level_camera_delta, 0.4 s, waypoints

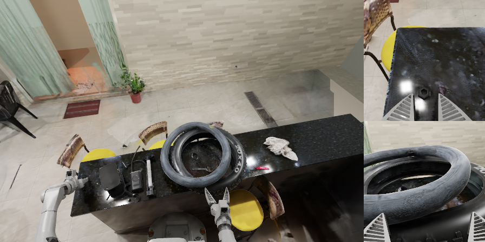R 200 1113 421, -1 35 94, 100 0 1, 119. L -723 1245 546, -12 82 56, 98 0 20, 31. Camera 1269, -1 75 67, 100 1 0

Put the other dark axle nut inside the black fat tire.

L497503510502500500501
